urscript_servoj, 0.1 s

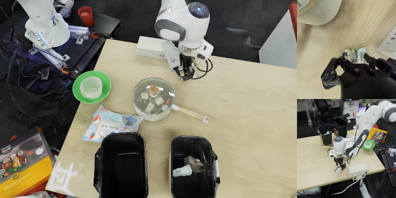R joints 6 45 2 -102 -2 147 -33, 643 93 5, 0 0 -100, -66 76 0, 77. Camera 728 -449 765, -20 41 -89, 90 43 0
servoj([0.1081, 0.7841, 0.0400, -1.7797, -0.0298, 2.5591, -0.5733])
rq_move(34)

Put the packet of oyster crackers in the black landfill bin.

servoj([0.1070, 0.7701, 0.0409, -1.7805, -0.0295, 2.5453, -0.5736])
rq_move(35)
